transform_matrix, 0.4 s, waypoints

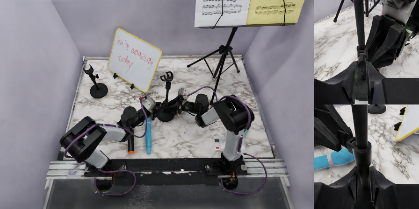R 316 -12 95, 25 97 -1, 97 -25 -1, 16. L 291 19 149, 63 -78 1, -78 -63 -1, 14. Camera -165 35 949, 50 0 -87, -1 -100 -1
right matrix: 0.011 0.968 0.249 0.316 0.009 -0.249 0.968 -0.012 1.000 -0.008 -0.011 0.095; gripper: 0.016
left matrix: -0.015 -0.780 0.626 0.291 0.006 -0.626 -0.780 0.019 1.000 -0.008 0.014 0.149; gripper: 0.014

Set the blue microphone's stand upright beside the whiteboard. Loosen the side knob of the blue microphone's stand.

right matrix: 0.123 0.964 0.236 0.306 0.061 -0.245 0.968 -0.016 0.990 -0.105 -0.089 0.067; gripper: 0.000
left matrix: 0.618 -0.492 0.613 0.294 0.479 -0.383 -0.790 0.018 0.623 0.782 -0.001 0.150; gripper: 0.000
